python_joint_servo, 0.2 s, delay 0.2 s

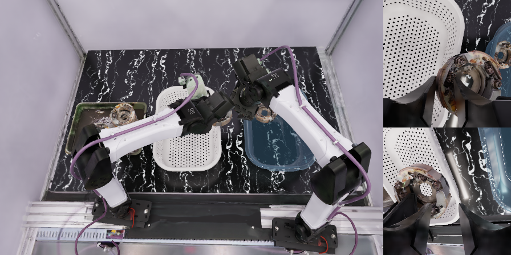R joints 37 100 100 -63 4 55, 310 -44 224, 40 21 -89, -25 -91 -33, 41. L joints -52 93 79 -43 -42 -67, 312 49 198, 77 9 -63, 33 -91 27, 28. Camera -161 -2 973, 47 10 -88, 13 -99 -4
right.servo_j([0.651, 1.753, 1.751, -1.106, 0.071, 0.968])
right.gripper.move(0.041)
left.servo_j([-0.914, 1.631, 1.374, -0.755, -0.725, -1.166])
left.gripper.move(0.028)

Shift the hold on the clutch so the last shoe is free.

right.servo_j([0.651, 1.752, 1.753, -1.102, 0.067, 0.962])
left.servo_j([-0.914, 1.629, 1.365, -0.746, -0.722, -1.164])
left.gripper.move(0.000)
